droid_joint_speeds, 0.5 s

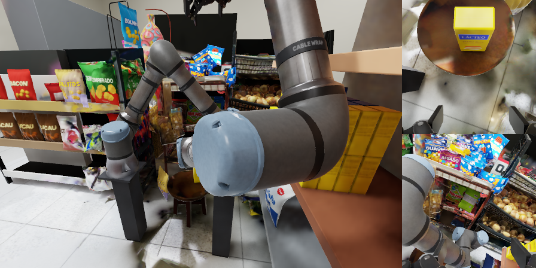R joints 114 -152 92 -82 -105 -12, 50 -157 1084, 81 7 -59, 32 -89 32, 87. L joints 18 -56 106 -126 -90 -181, 292 -202 396, -7 23 -97, 94 33 1, 86. Camera -631 -252 940, 91 16 -38, 17 -98 0

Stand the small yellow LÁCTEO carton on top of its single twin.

[0.00, 0.00, 0.00, 0.00, 0.00, 0.00, 0.01, 0.00, 0.33, -0.44, 0.85, -0.01, 0.00, 0.01]
